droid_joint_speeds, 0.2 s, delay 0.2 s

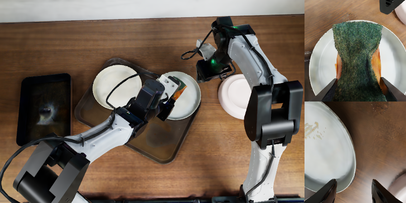R joints 7 124 104 -68 -13 -13, 420 -154 93, -1 22 -97, 36 -91 -21, 37. L joints -38 97 50 6 0 2, 350 -25 108, 59 -46 -66, -63 -78 -1, 43. Camera 14 15 890, 38 1 -93, -2 -100 -2

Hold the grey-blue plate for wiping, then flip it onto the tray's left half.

[0.03, 0.07, -0.19, 0.24, 0.01, 0.05, 0.65, 0.00, 0.00, 0.00, 0.00, 0.00, 0.00, 0.59]
